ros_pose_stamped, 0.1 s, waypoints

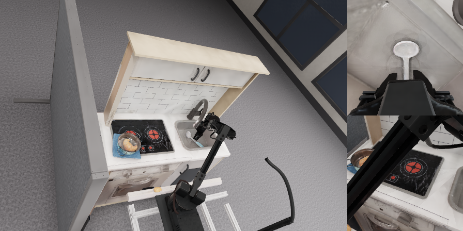R 339 -258 -20, 0 0 -100, 65 -76 0, 23. Camera -220 491 847, 54 -50 -67, -29 -86 42
pose: {position: {x: 0.3388, y: -0.2583, z: -0.0203}, orientation: {x: -0.937, y: -0.349, z: -0.001, w: 0.002}}
gripper: {position: 0.0229}

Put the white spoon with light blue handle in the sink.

pose: {position: {x: 0.3391, y: -0.2589, z: 0.0269}, orientation: {x: -0.938, y: -0.348, z: -0.008, w: -0.003}}
gripper: {position: 0.0502}
